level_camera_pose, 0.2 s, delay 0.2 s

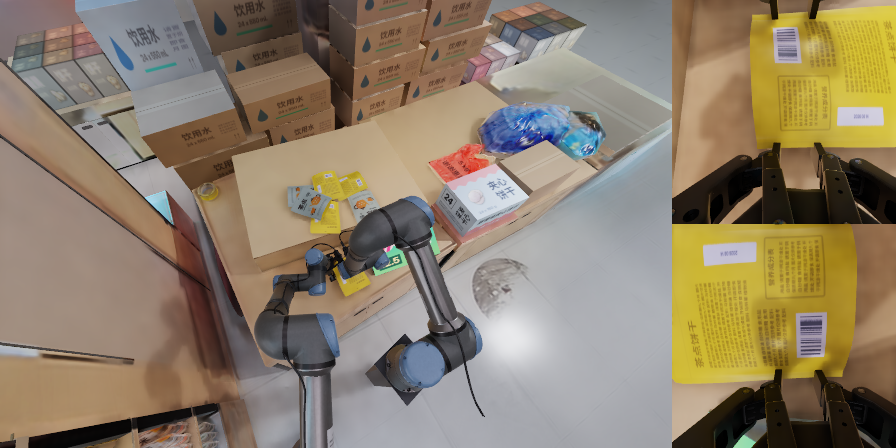R 110 1344 568, -9 100 -3, -45 -1 89, 33. L -21 1343 505, 26 96 13, 39 2 -92, 32. Camera 1376, 0 86 51, 100 0 0
R527836392491600497455499589033 L495836376526596513539502408032

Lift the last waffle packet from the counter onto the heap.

R524811395491600497450498587033 L494811377527595515544502410032
